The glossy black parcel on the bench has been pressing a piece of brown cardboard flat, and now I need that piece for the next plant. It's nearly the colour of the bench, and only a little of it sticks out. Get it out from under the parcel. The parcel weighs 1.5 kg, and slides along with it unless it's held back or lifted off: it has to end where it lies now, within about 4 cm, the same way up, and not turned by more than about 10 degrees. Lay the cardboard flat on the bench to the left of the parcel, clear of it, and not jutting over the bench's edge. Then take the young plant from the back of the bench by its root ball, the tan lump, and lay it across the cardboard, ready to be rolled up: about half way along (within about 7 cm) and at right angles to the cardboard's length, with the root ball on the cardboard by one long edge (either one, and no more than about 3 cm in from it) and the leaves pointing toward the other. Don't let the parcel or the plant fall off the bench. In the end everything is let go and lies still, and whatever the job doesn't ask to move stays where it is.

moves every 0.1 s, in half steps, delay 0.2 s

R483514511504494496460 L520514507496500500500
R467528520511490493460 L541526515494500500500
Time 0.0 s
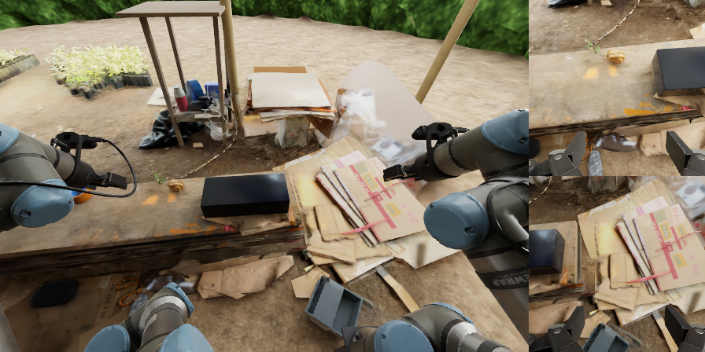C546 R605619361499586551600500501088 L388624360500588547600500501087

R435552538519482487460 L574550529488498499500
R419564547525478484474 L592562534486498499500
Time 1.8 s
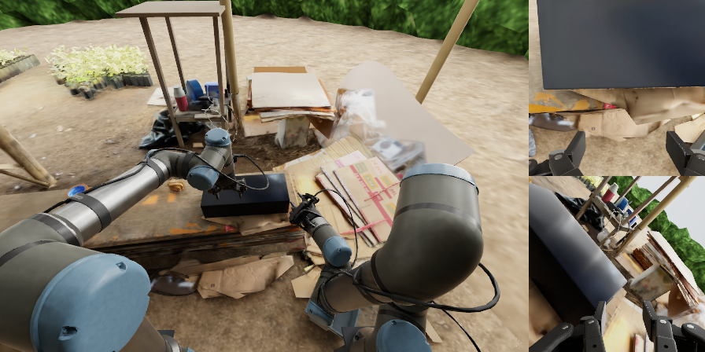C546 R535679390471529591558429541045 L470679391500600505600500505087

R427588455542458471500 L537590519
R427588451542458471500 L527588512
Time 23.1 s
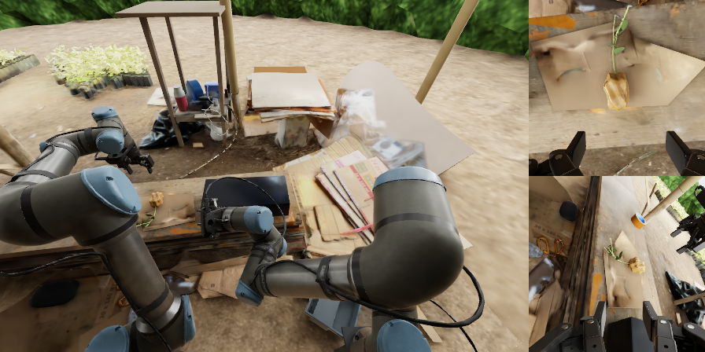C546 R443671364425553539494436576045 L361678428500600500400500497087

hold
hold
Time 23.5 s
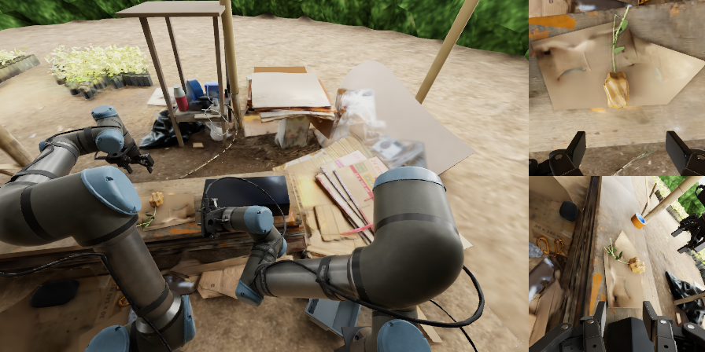C546 R443671364425553539494436576045 L361677428500600500400500497087

hold
hold
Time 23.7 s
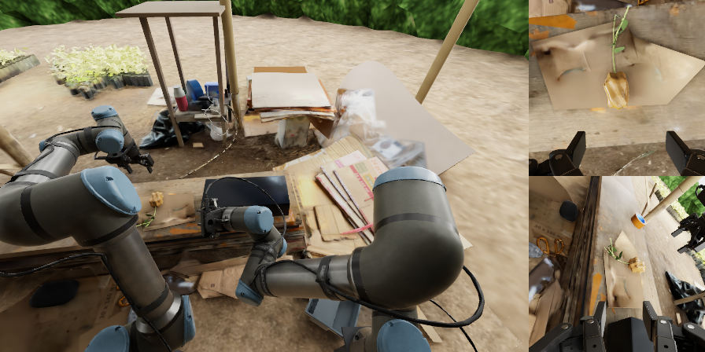C546 R443671364425553539494436576045 L361677428500600500400500497087

hold
hold
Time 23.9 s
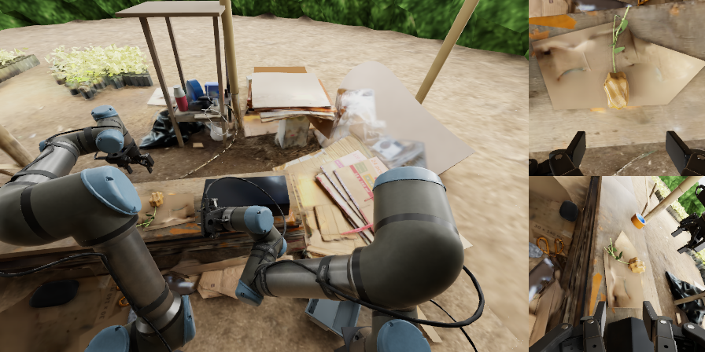C546 R443671364425553539494436576045 L361677428500600500400500497087

hold
hold
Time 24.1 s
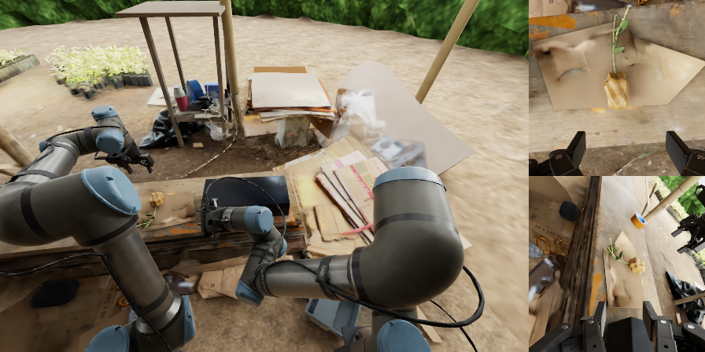C546 R443671364425553539494436576045 L361677428500600500400500497087

hold
hold
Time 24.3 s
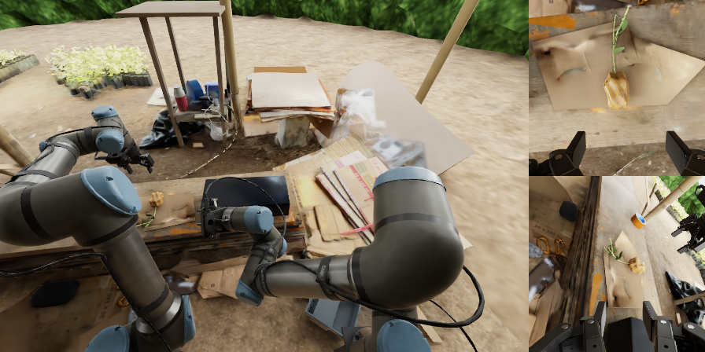C546 R443671364425553539494436576045 L361677428500600500400500497087

hold
hold
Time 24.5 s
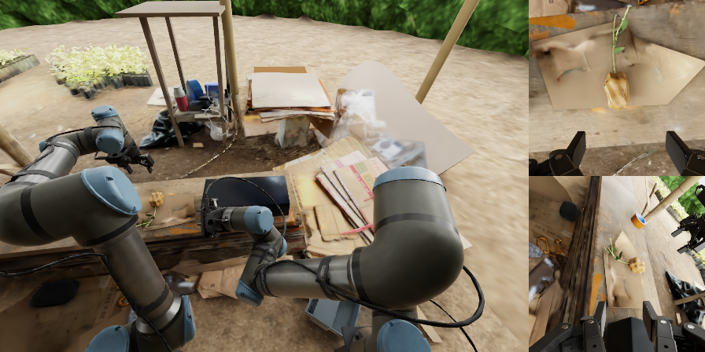C546 R443671364425553539494436576045 L361677428500600500400500497087

done
